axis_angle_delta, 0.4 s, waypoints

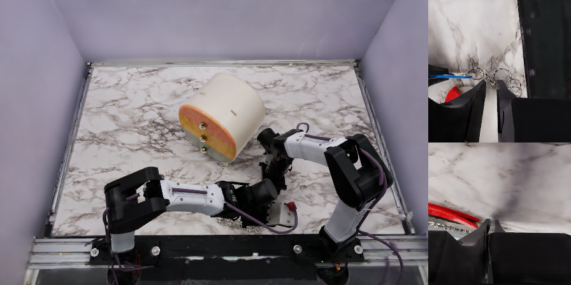R 161 -125 14, -25 24 -94, -16 -97 -21, 3. L 89 -106 28, -4 -60 -80, -98 16 -7, 16. Camera -164 38 965, 49 0 -87, -1 -100 0

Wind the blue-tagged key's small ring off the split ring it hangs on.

right position: -0.2 -0.1 -0.1; rotation: 0.36 0.90 -0.25 0.5; gripper: 0.0
left position: 0.9 0.0 0.1; rotation: 0.94 -0.30 0.14 16.2
